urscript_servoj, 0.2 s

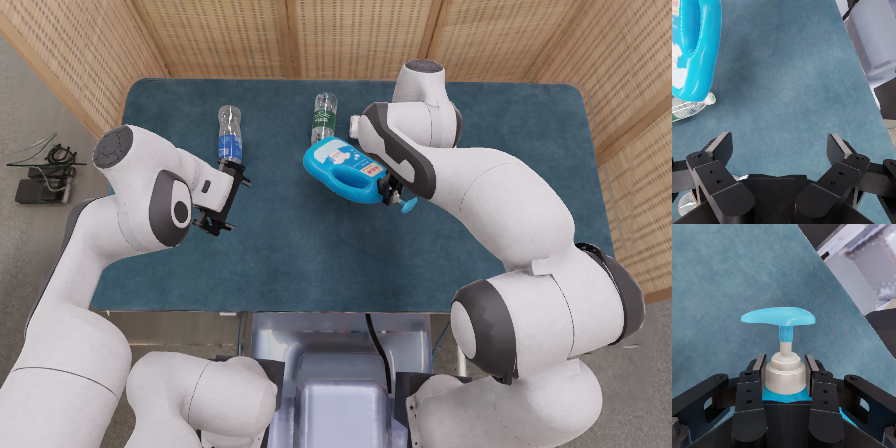R joints 10 13 7 -115 7 106 96, 463 -78 190, -39 3 -92, -73 60 33, 33. L joints -9 -40 18 -154 -10 121 74, 363 252 302, 12 -32 -94, -94 27 -21, 85. Camera 57 32 1156, 31 2 -95, 9 -100 1
servoj([0.1705, 0.2212, 0.1195, -2.0094, 0.1204, 1.8500, 1.6774]) # right
rq_move(155) # right
servoj([-0.1492, -0.6932, 0.3153, -2.6933, -0.1682, 2.1103, 1.2846]) # left
rq_move(0) # left

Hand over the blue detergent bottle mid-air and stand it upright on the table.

servoj([0.1881, 0.2898, 0.1285, -1.8824, 0.2321, 1.6761, 1.8784]) # right
rq_move(255) # right
servoj([-0.2241, -0.6438, 0.4225, -2.6691, -0.2499, 2.1392, 1.4505]) # left
